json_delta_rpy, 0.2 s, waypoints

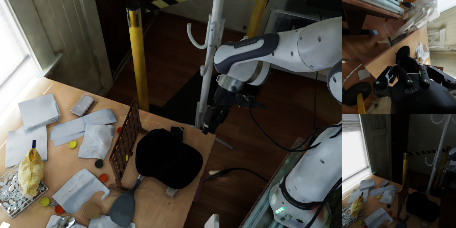R 360 24 174, -7 70 -71, 17 71 68, 52. Camera 110 563 1144, 35 -44 -83, -78 -63 0

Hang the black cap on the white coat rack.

{"arm": {"position": {"x": 3.7, "y": -14.0, "z": -22.2}, "rotation": {"roll": 13.6, "pitch": -1.4, "yaw": -3.1}}}
